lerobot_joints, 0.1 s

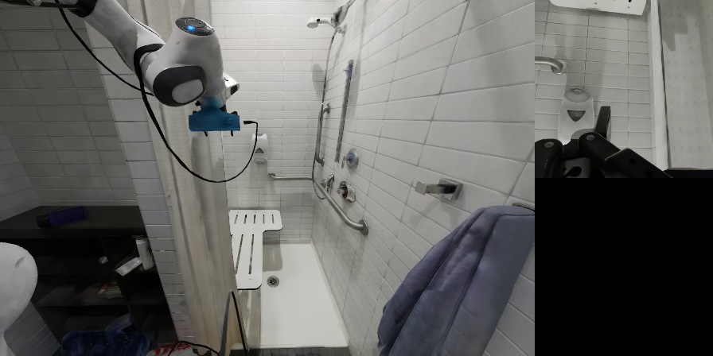R joints 20 -21 -29 -135 30 157 -54, 593 -78 887, 70 24 -67, -32 95 0, 88. Camera -20 -362 945, 93 15 -34, 16 -99 0
{"j1.pos": 20.0, "j2.pos": -21.1, "j3.pos": -28.7, "j4.pos": -135.0, "j5.pos": 30.4, "j6.pos": 156.7, "j7.pos": -53.9, "grip.pos": 100}

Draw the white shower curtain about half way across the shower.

{"j1.pos": 20.2, "j2.pos": -20.7, "j3.pos": -28.8, "j4.pos": -134.7, "j5.pos": 30.6, "j6.pos": 156.8, "j7.pos": -54.1, "grip.pos": 100}
